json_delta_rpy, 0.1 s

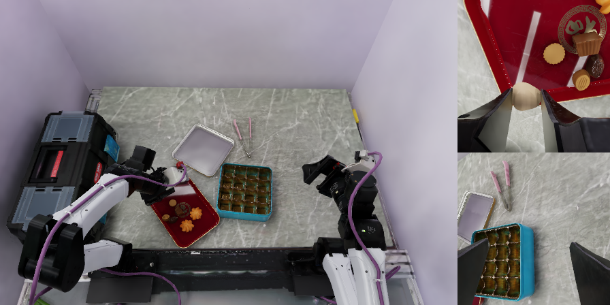R 221 -280 216, 92 6 -38, -14 -86 -49, 89. L 216 215 65, 24 -36 -90, -92 -37 -10, 32. Camera -172 13 979, 52 -3 -86, -1 -100 3

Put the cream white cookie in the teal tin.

{"left": {"position": {"x": 2.4, "y": -27.3, "z": 7.8}, "rotation": {"roll": -0.2, "pitch": -0.1, "yaw": -2.9}, "grip": 0.00}}
